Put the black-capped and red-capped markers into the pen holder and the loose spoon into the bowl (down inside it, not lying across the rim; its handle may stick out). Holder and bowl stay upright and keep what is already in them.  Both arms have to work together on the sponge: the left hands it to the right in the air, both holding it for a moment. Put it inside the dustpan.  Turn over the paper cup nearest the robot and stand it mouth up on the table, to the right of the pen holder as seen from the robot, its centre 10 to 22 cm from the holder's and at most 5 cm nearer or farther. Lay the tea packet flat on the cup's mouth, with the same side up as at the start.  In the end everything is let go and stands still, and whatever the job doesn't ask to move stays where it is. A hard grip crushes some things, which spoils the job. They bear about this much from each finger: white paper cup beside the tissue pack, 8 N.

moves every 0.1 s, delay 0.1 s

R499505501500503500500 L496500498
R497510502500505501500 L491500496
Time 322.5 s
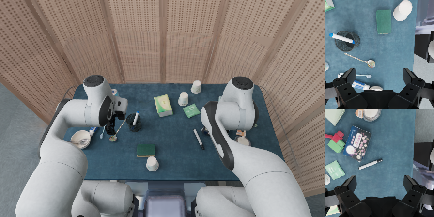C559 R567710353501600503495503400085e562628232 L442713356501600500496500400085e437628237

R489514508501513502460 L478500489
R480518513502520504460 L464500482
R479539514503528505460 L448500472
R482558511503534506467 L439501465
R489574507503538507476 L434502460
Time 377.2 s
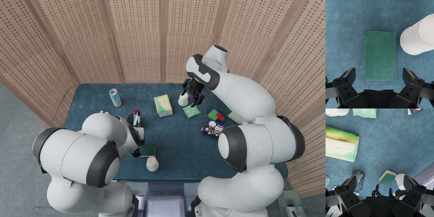C559 R532721396463591479550501413085e566624296 L467774350526597500502500400085e446620286

L499500498
hold
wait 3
L501503500
L501506500
L501514500
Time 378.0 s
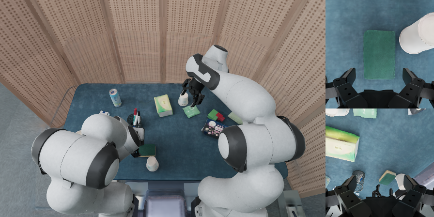C559 R532721396463591480550501413085e566624296 L466774349526596501503500400085e446621287

L501522500
L501529500
L503533501
L506530503
L507525505
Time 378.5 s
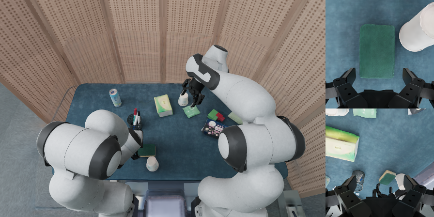C559 R532721396463591479550500413085e566624296 L465780348526596502503501400085e447622293

L508519506
L507513506
L507510506499500501460
L506507505500500501460
L506507505500500501460
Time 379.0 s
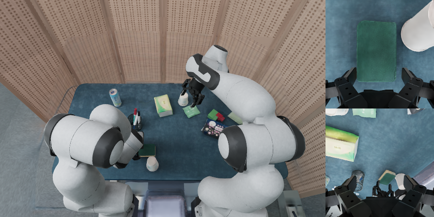C559 R532721396463591479550500413085e566624296 L465783348526596501503500400072e447623299

L506507504500500501460
L506506503499500501460
L505506502499500500460
L504504501499500500460
L504504501499500500460
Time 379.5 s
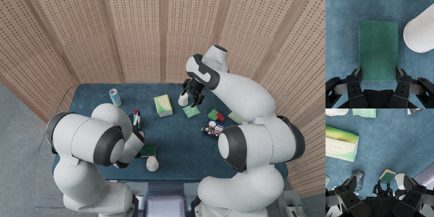C559 R532721396463591479550500413085e566624296 L466783349525597501503501400056e447624300

L504504501
L504504501
L503504501
L503504501
L503504501
L503504501
L503504501
L503504501
L503504501
L503504501
L503504501
L503504501
L503500502
L503497504
L504486508
L504475512
L516459522
L527446528
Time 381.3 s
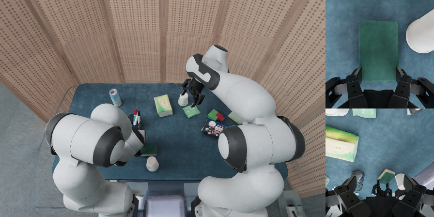C559 R532720396463591479550500413085e566624296 L469779354524597500501500400056e447623296

L538440531499497498490
L544438531499495499490
L547442530499489500490
L549446529499483500490
L550450528498478500490
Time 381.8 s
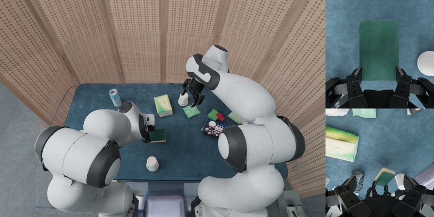C559 R532720396463591479550500413085e566624296 L487759369526596505512502401056e448620286

L550453528497476501490
L549455529497476501490
L548455531497475501490
L542460530497477501490
L536466529496478501490
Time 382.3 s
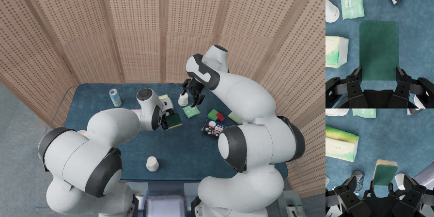C559 R532720396463591479550500413085e566624296 L507743379526596512536502407056e449620284

L522477523496483502490
L512485518496487502490
L500494510496491502490
L494499505497494503490
L490501501497496503490
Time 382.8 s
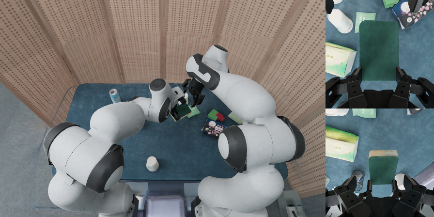C559 R532720396463591479550500413085e566624296 L517736386525596514549500413056e450621287

L489501500497497503490
L489500499498498503490
L489499499498498503490
L491499500498499503490
L493498499
